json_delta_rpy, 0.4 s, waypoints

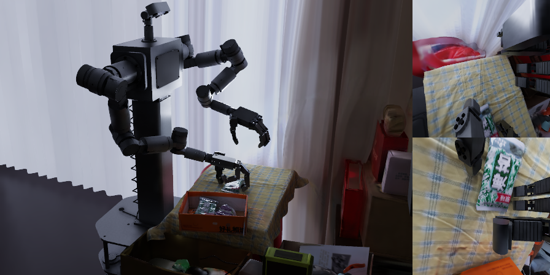R 389 -19 22, 0 3 -100, -95 31 0, 84, tips -59 -46 147, -84 -141 146, -60 -162 144, -6 -90 64. L 416 177 162, -11 -2 -99, 97 24 -11, 96, tips -59 61 142, -81 168 130, -59 194 128, -11 105 32. Camera 907 -1738 897, -32 88 -34, 94 35 0

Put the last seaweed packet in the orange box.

{"right": {"position": {"x": -1.1, "y": 1.4, "z": -2.8}, "rotation": {"roll": 0.5, "pitch": -0.6, "yaw": -0.1}, "grip": 0.55, "thumb": {"thumb_x": 0.9, "thumb_y": -5.5, "thumb_z": -2.4}, "index": {"index_x": 4.4, "index_y": 7.2, "index_z": -1.8}, "middle": {"middle_x": 6.5, "middle_y": 11.6, "middle_z": -2.4}, "ring": {"ring_x": 0.0, "ring_y": 0.0, "ring_z": 0.2}}, "left": {"position": {"x": -0.1, "y": -0.1, "z": 0.0}, "grip": 0.76, "thumb": {"thumb_x": 0.1, "thumb_y": 0.6, "thumb_z": -0.3}, "index": {"index_x": 0.0, "index_y": -0.1, "index_z": 0.0}, "middle": {"middle_x": 0.1, "middle_y": -0.1, "middle_z": 0.0}, "ring": {"ring_x": 0.0, "ring_y": 0.0, "ring_z": 0.1}}}
